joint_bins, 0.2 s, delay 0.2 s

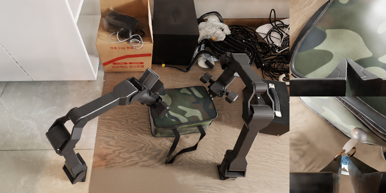R joints -2 115 97 -80 -13 -137, 353 -310 104, -12 23 -97, 72 69 7, 6. L joints -49 100 85 -38 10 1, 279 -33 181, 25 -56 -79, -82 -55 13, 0. Camera -127 41 881, 53 -1 -85, -1 -100 0

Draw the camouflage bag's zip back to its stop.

125 107 103 137 126 143 0 128 128 128 128 128 128 0
